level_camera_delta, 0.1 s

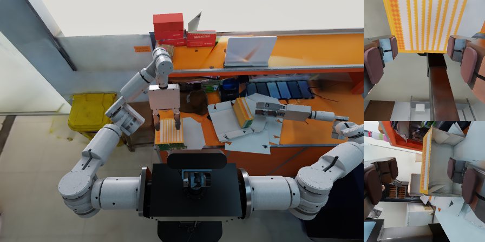R 449 1133 680, -94 21 27, 25 96 10, 101. L -104 1087 536, 0 95 -31, 100 1 3, 102. Camera 1280, -2 88 47, 100 2 0

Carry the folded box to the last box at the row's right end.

R499498501497501502499 L501503499500500500500
